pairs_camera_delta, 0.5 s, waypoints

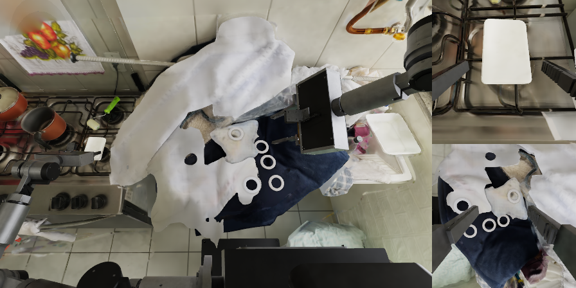R 160 -40 548, -43 17 89, 0 -98 19, 64. L -560 37 893, -2 -12 99, 100 2 2, 92. Camera 893, 0 -47 -88

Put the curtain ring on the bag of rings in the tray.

R: position x=-1 y=+0 z=+0 rotation rx=+0.2 ry=-0.2 rz=-0.4 grip=-1 | L: position x=+0 y=-4 z=-13 rotation rx=+0.5 ry=+0.2 rz=-0.4 grip=+1
